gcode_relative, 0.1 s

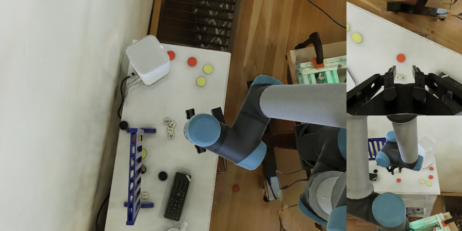R 370 -108 101, 1 0 -100, -10 100 0, 40. Camera 440 -107 1088, -1 -6 -100, -98 18 0

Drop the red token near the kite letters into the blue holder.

G91 G1 X0.5 Y-1.0 Z-7.0 A0.0 B0.2 C-1.8 S40.3
